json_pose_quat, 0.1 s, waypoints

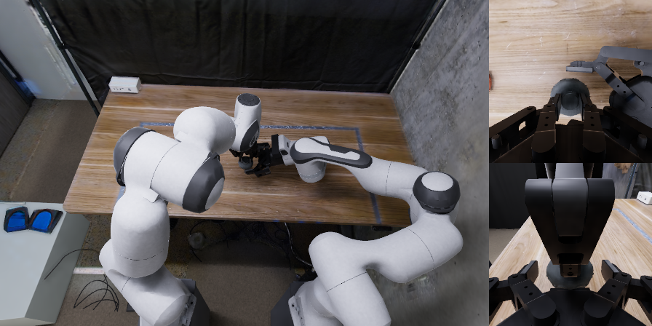R 504 -5 98, 0 92 -39, 100 0 0, 85. L 505 -1 122, 0 0 -100, 0 -100 0, 25. Camera -157 15 1114, 54 -1 -84, 2 -100 2
{"right": {"position": [0.504, -0.005, 0.098], "rotation": [0.391, -0.590, -0.589, -0.389], "gripper": 0.085}, "left": {"position": [0.505, -0.001, 0.122], "rotation": [0.000, 1.000, -0.001, 0.000], "gripper": 0.025}}

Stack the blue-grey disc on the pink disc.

{"right": {"position": [0.504, -0.004, 0.100], "rotation": [0.397, -0.586, -0.586, -0.395], "gripper": 0.084}, "left": {"position": [0.505, -0.001, 0.123], "rotation": [0.003, 1.000, -0.001, 0.000], "gripper": 0.000}}
